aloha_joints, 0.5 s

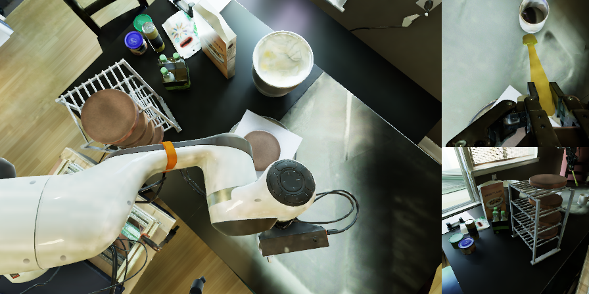R joints -22 23 -30 -97 -8 122 -88, 400 -543 335, -19 -26 -95, -70 71 -5, 21. Camera 430 -375 968, 7 9 -99, 54 -84 -4
[-0.384, 0.408, -0.522, -1.697, -0.136, 2.127, -1.544, 0.23]

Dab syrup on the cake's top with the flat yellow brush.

[-0.498, 0.396, -0.518, -1.711, -0.109, 2.136, -1.727, 0.00]
